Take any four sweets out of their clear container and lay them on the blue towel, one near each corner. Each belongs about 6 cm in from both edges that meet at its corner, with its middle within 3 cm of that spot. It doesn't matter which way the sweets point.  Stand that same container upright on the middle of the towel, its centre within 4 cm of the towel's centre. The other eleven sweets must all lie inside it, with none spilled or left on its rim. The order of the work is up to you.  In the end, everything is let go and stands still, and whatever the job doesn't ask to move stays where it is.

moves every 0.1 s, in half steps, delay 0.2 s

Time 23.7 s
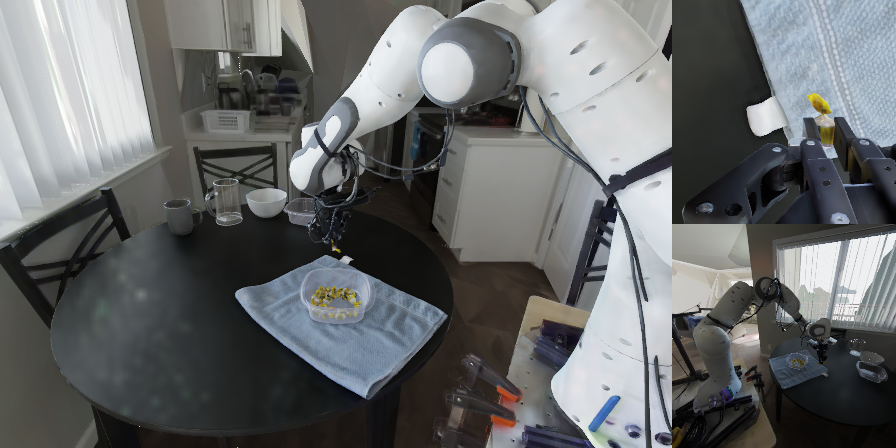C524 R500621472514599508411516457014e549495382

R478548506496498505490
R484528509498498506490
R486514509498498506490
R486508508496498505490
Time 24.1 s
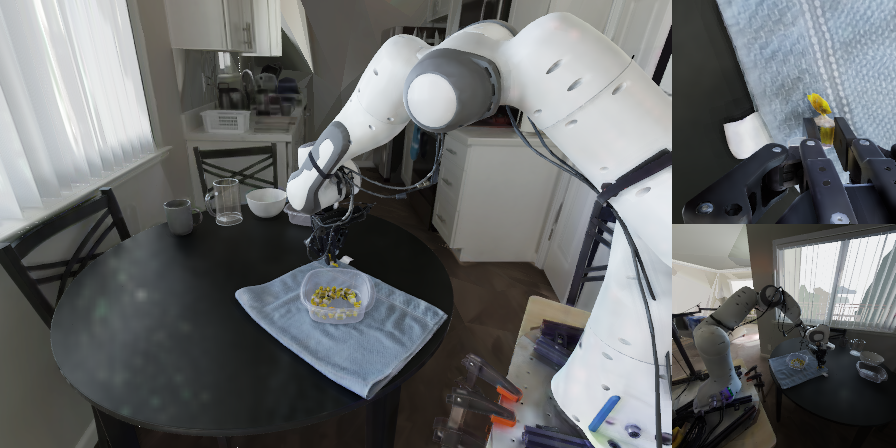C524 R499632472515599507412517456014e545502384

R485506505496498505490
R488508504496498505490
R488508502496498505490
R493508502
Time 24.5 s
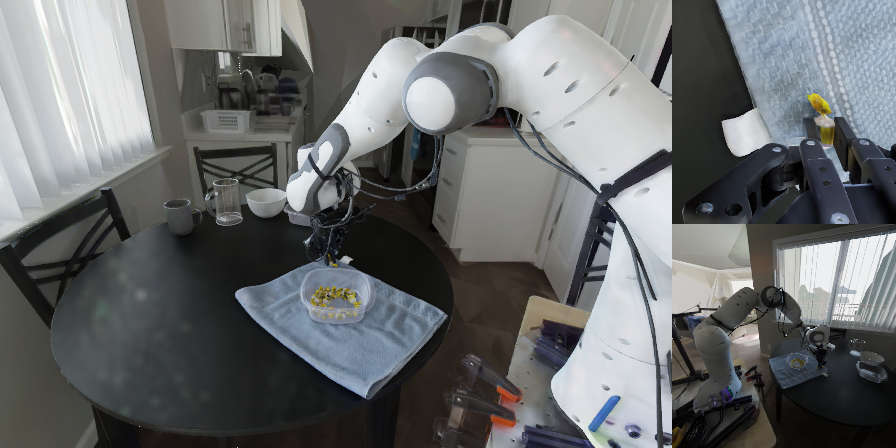C524 R498632472514599508412516456014e545503385

R495506502
R497504501
hold
hold
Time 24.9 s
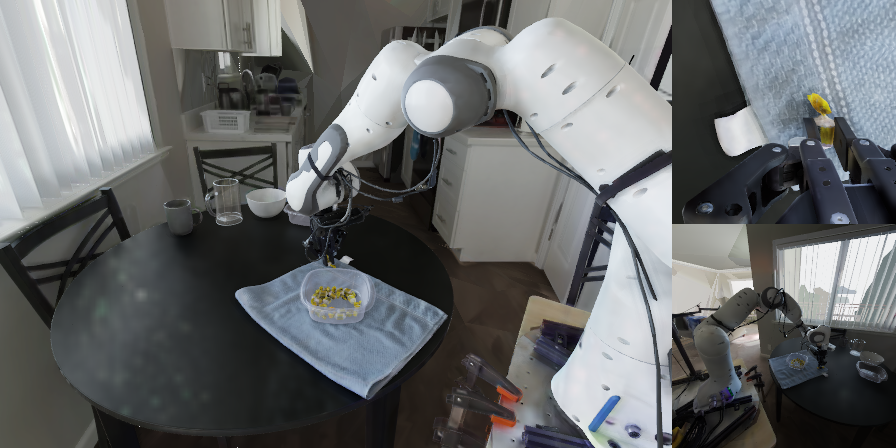C524 R497633473512599507412514455014e545504385

hold
R501498496
R501498496
R501498496
R501498496
R501498496
R501498496
R501476498498502499521
R501456498500502500521
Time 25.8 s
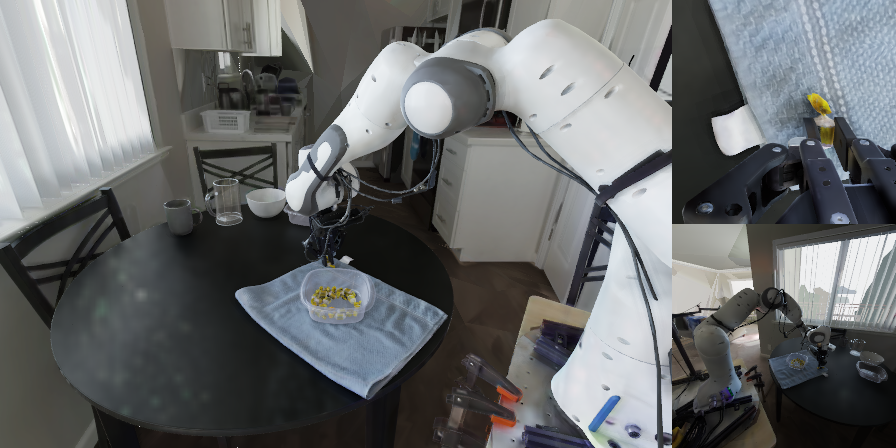C524 R497633473512599507412514455014e545504386

R505412487500500500521
R510372476500502500513
R526368429501496496505
R542378383503492493500
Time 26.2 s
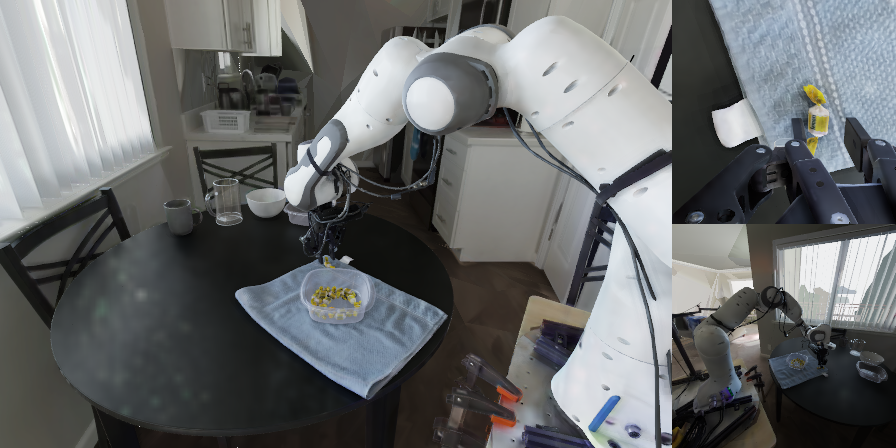C524 R495629473511599506411513455033e546501384

R555420339504490491500
R565454313504490489500
R567476314506492491500
R568486327509492495500
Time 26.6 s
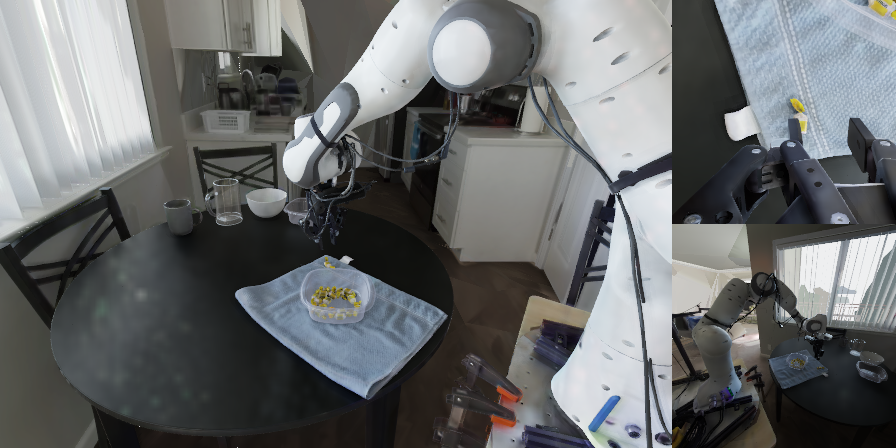C524 R497613460513599506414515451036e551488375

R562488359508494497500
R556486385507494498500
R545484419506496500500
R536484446506498502500
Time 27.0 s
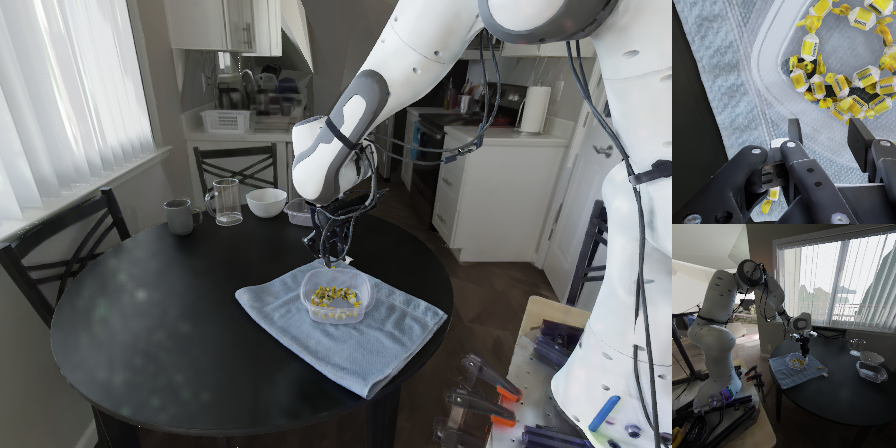C524 R502612436518598508417519447036e557477363

R527486470506500502500
R520488487506500502500
R515490495506502502500
R512490498507502503500
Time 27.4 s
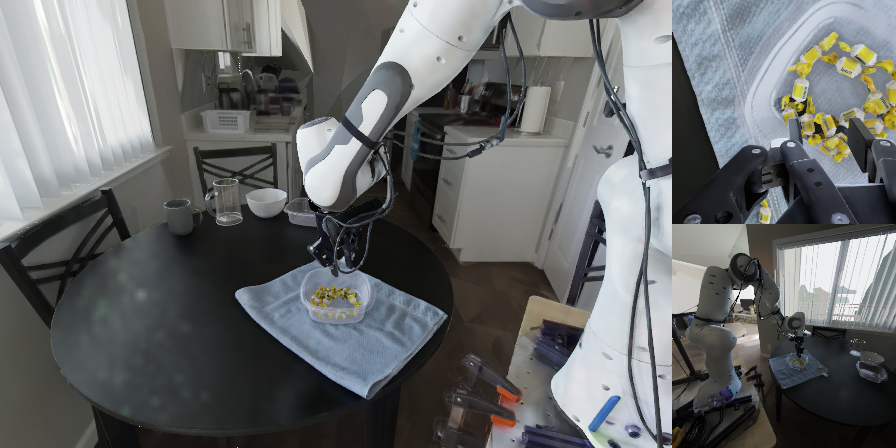C524 R506611427518598509418520446036e562472359

R511492500507502503500
R510492497506500502500
R509492495
R506494496
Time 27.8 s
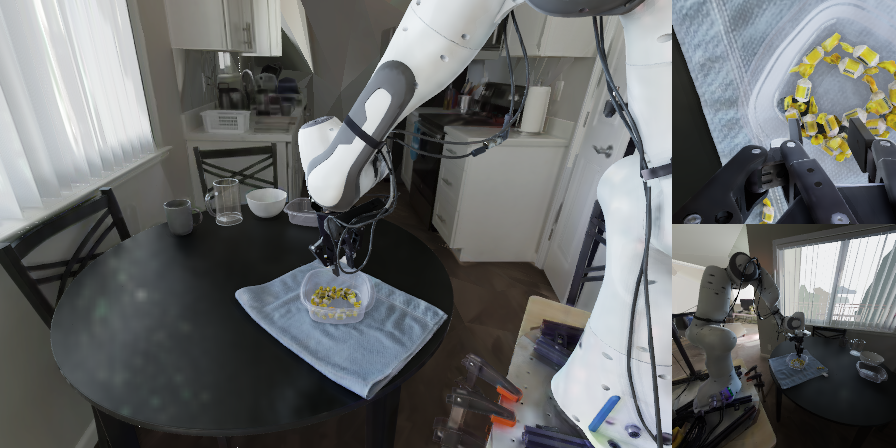C524 R507611428518598510418520447036e563472359

R503496499
hold
hold
hold
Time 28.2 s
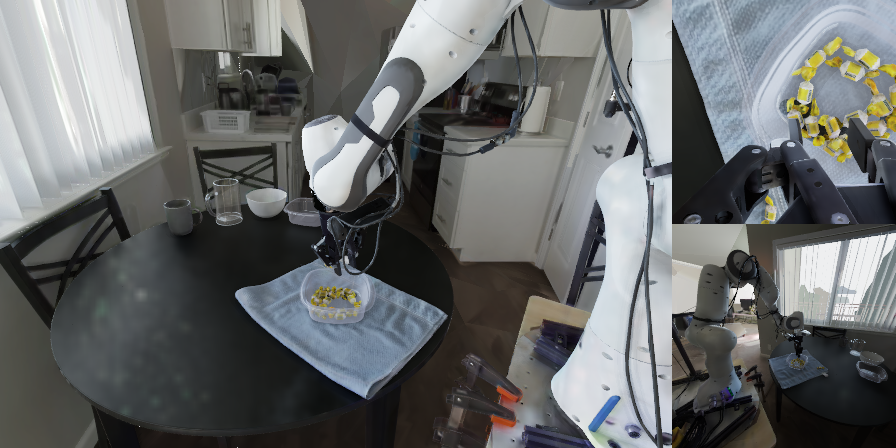C524 R508610427517598511418520447036e564470359

hold
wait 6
R503520503500500500490
R507536503500500500490
R514568503500500500493
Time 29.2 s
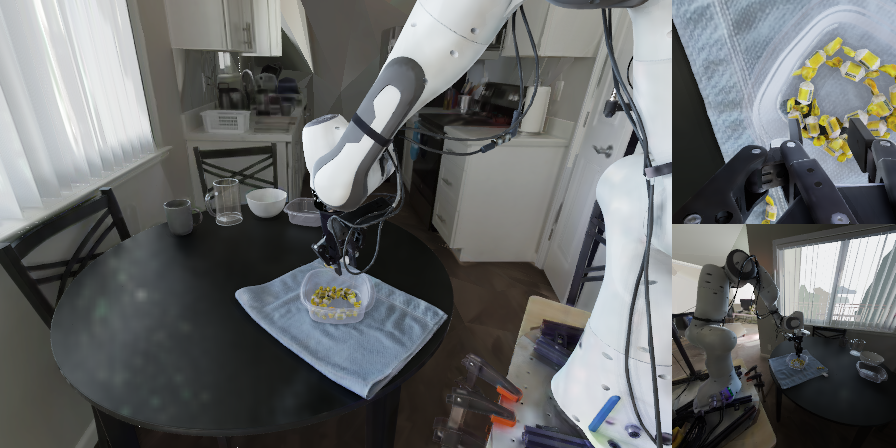C524 R508610427517598511418520447034e564471359

R520594504
R520600504
R517598507
R510576506
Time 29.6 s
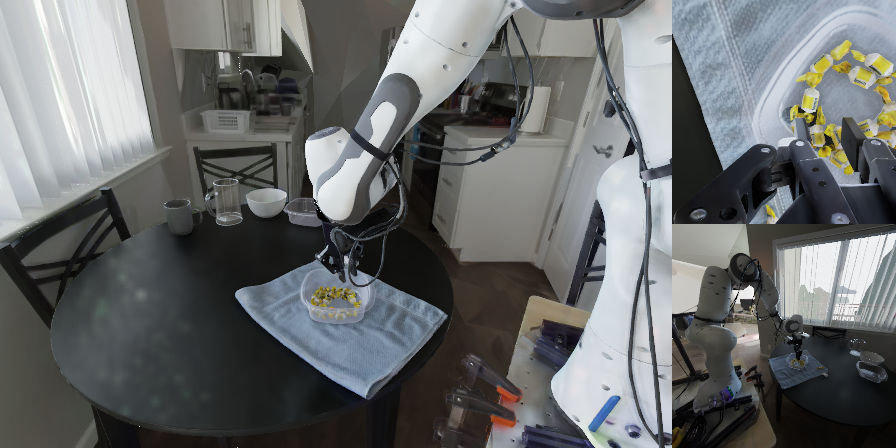C524 R510617427517598512418521447026e561473359

R504558506
R500540504
R496532505
R494528504
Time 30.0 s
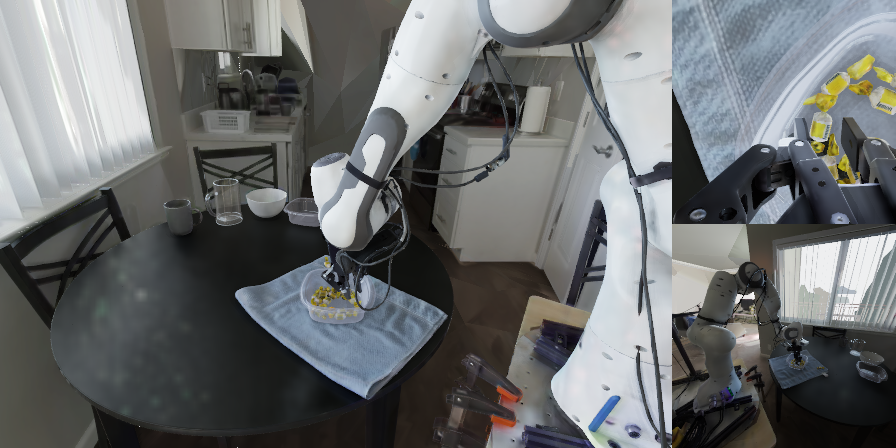C524 R513628428518597513418522447026e554479362

R493528506
R494522504
R494518504
R492512503
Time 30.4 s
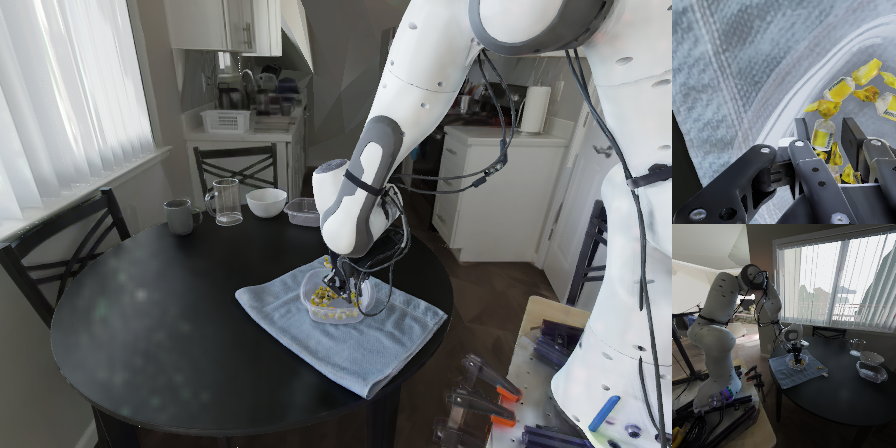C524 R513631428518598513418522447026e553480363

R490510503
R490508503
R493508502
R495508502
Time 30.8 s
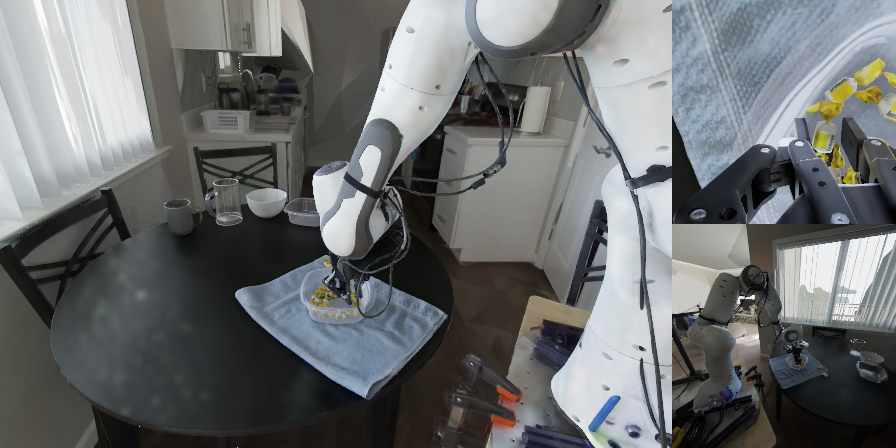C524 R513632428518598513418522447026e552481363

R497506503
R497504501
hold
hold
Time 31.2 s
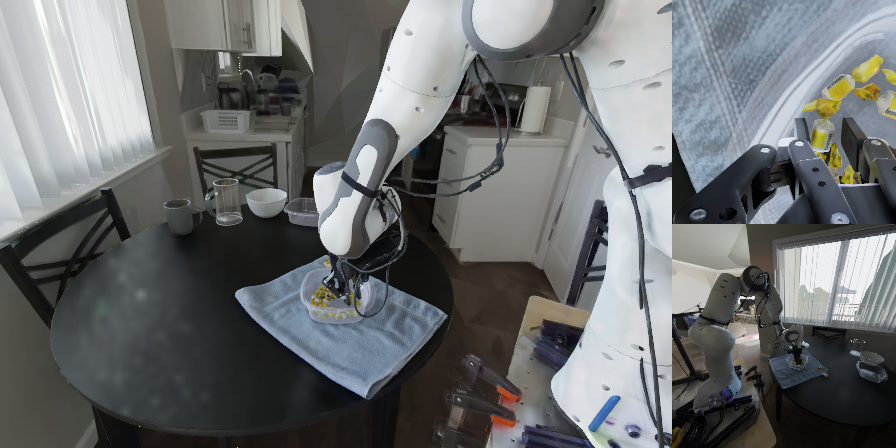C524 R513633429517598511418520447026e552481364

hold
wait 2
R502498501500500500474
R502498501500500500474
R502498501500500500477
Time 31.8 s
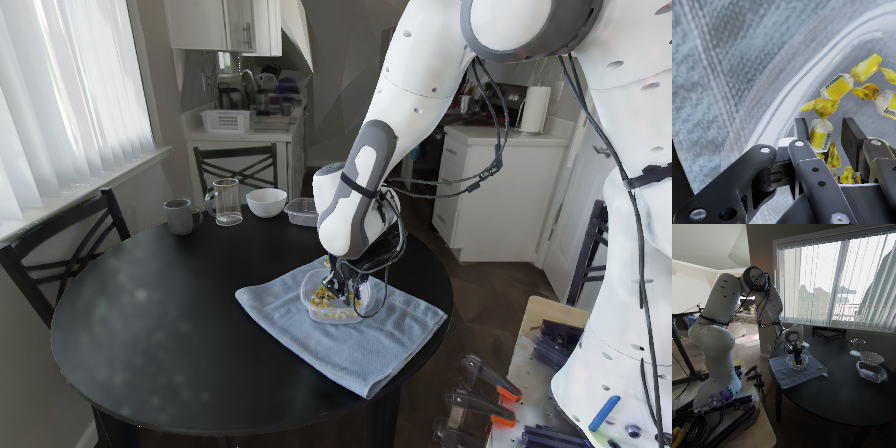C524 R512633429517598511418520447025e552482364

R502498501500500500486
R502498501500500500486
R502498501500500500486
hold
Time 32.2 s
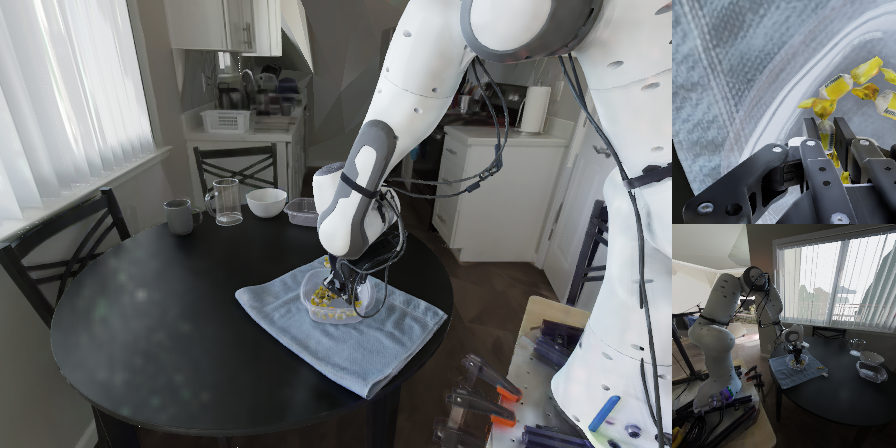C524 R512633429517598511418520447014e552481364

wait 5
R497480497
R495462496
R490432492
R490406487
R494394483
R499392480
R505414481
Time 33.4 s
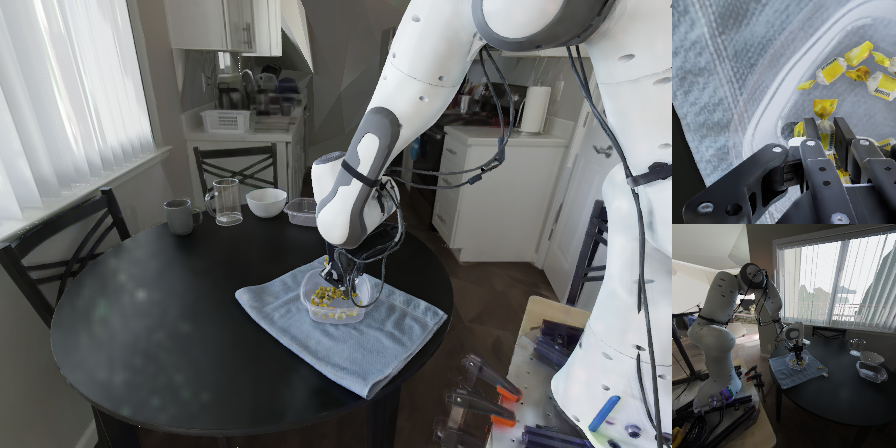C524 R510626430515598511418519446014e555478363

R510434480
R516462482502502494490
R516482482502502494490
R517492485502502494490
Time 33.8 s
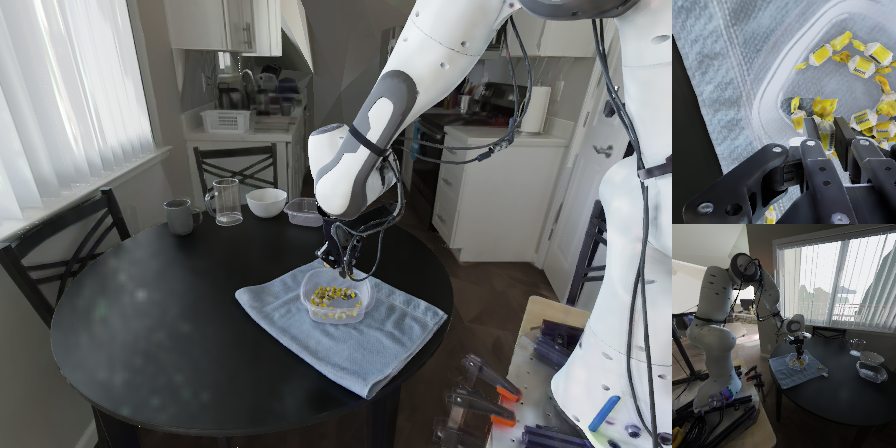C524 R508614429514598511418518445014e562472361

R515496484502504494490
R513494488502504494490
R511494489502502494490
R508492490
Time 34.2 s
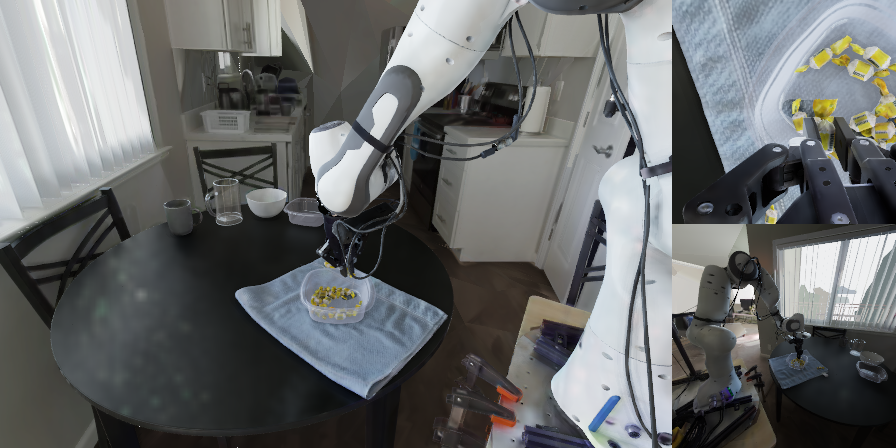C524 R509613428515598511418518446014e563471360

R506494491
R504494495
R503496499
hold
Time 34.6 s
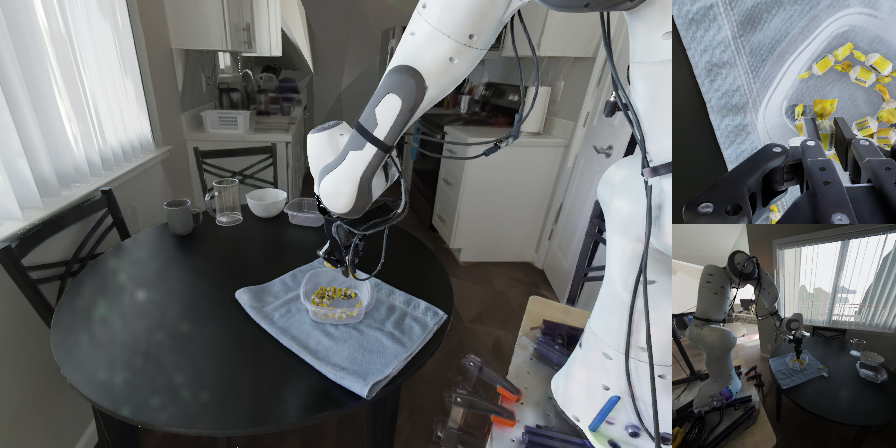C524 R510613427517598512418521446014e564471359

hold
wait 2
R514502497499506502490
R530502495498510506490
R563502488496520511490
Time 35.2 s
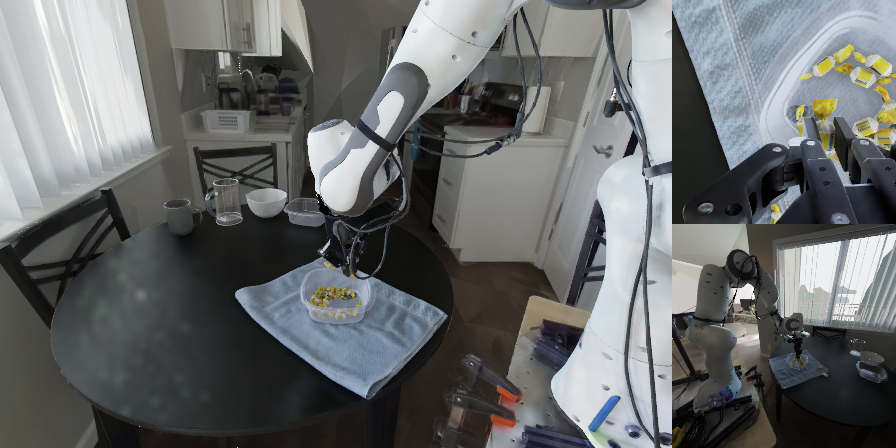C524 R510612427517598511418521447014e565470359

R589500481495530519490
R611498475492538527490
R626494468492544531490
R630492465491546535490
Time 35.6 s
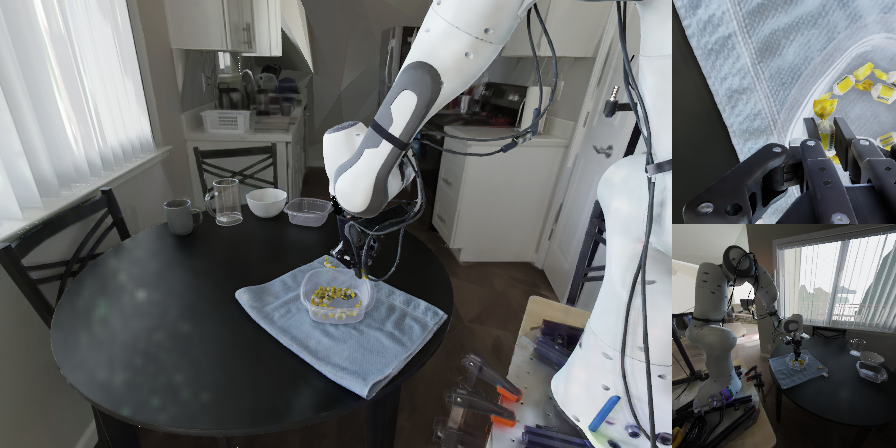C524 R520613426516598509413518454014e569468360

R629492461490548537490
R618506463491546535490
R608518467493542534490
R575550480497528525490
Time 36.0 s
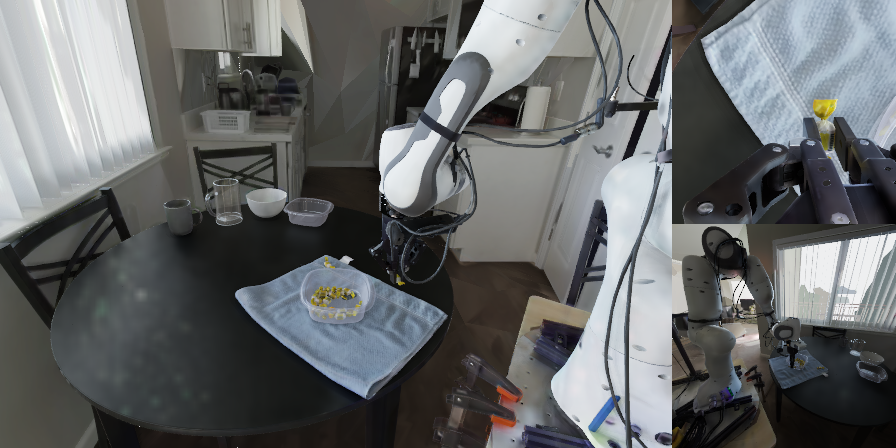C524 R540614422505600501403505475014e583462362

R550580494501516513490
R523590507507506505490e380548539
R514598518508500497490e368562551
R514592525507498492490
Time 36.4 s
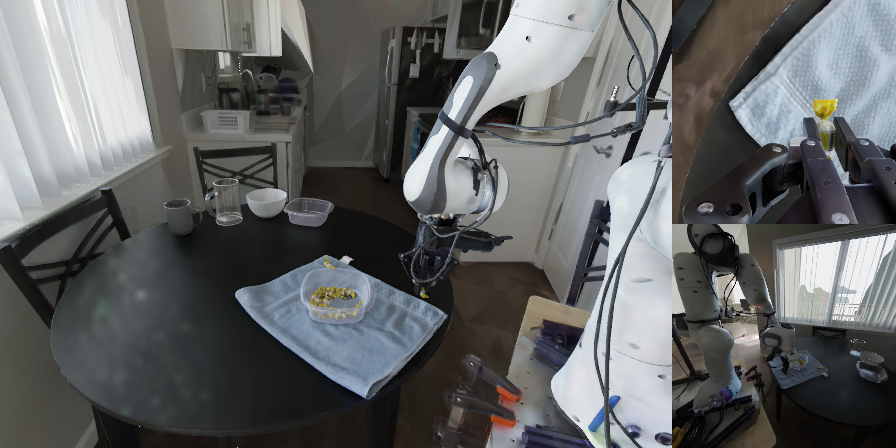C524 R551619416490599496401490491014e588461363

R511578532506498491490
R508554535507500494490
R506534535506500496490
R507520531508502497490
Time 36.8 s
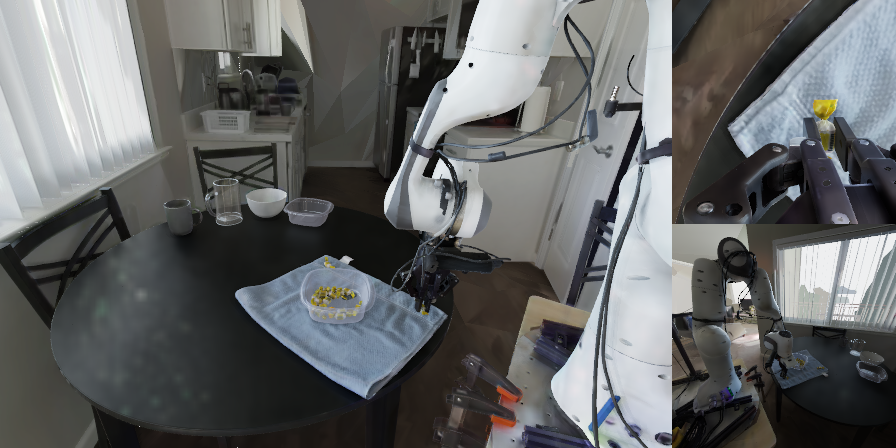C524 R552629414491600496401491491014e575466367

R507514526507502498490
R508510524507502498490
R508510523507500498490
R507512520
